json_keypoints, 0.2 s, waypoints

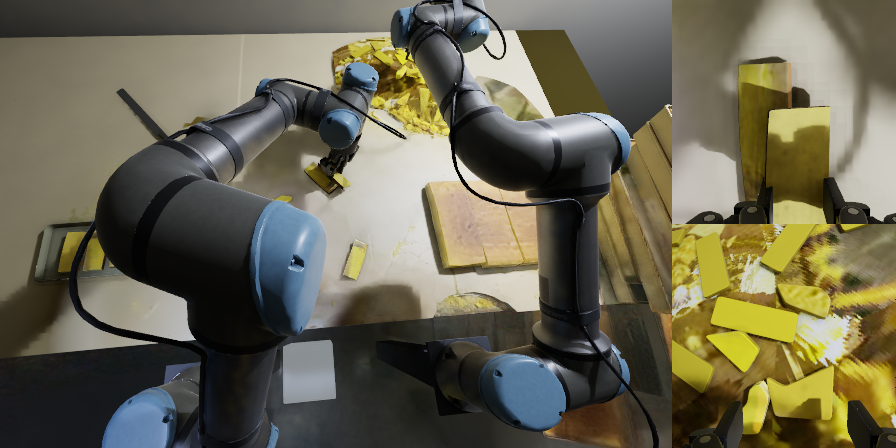R 942 -348 120, 28 -1 -96, -40 -91 -11, 71. L 575 -43 38, -14 16 -98, 61 -77 -21, 35. Camera 130 20 765, 36 -7 -93, -8 -100 4
{"right": {"points": [908.3, -346.8, 234.6, 960.3, -306.2, 124.5, 924.2, -389.2, 114.5]}, "left": {"points": [591.3, -62.3, 155.1, 591.6, -63.9, 32.0, 558.3, -21.7, 43.6]}}

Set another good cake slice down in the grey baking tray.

{"right": {"points": [877.8, -310.8, 237.8, 929.9, -271.0, 127.3, 889.8, -352.7, 117.0]}, "left": {"points": [587.0, -46.5, 165.6, 577.2, -35.5, 46.0, 565.2, -19.7, 50.2]}}
